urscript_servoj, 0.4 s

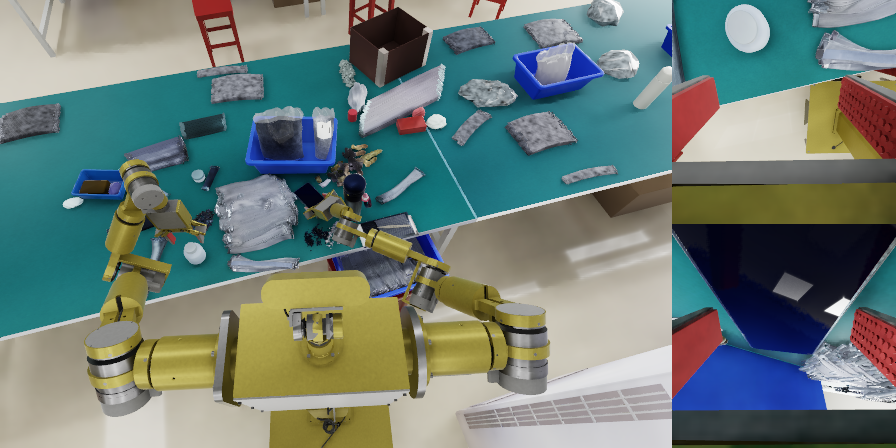R joints -57 106 -152 55 -7 -48 32, 672 23 19, 63 35 -69, -59 79 -13, 83. L joints -137 -71 118 -117 -59 140 -59, 413 418 220, 1 0 -100, -1 -100 0, 81. Camera -147 -17 1235, 51 -3 -86, -5 -100 0
servoj([-0.9913, 1.8533, -2.6567, 0.9669, -0.1254, -0.8292, 0.5545]) # right
rq_move(0) # right
servoj([-2.3993, -1.2306, 2.0613, -2.0342, -1.0226, 2.4434, -1.0217]) # left
rq_move(6) # left

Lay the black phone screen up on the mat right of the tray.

servoj([-0.9942, 1.8431, -2.6078, 0.9703, -0.0706, -0.8027, 0.5032]) # right
rq_move(1) # left
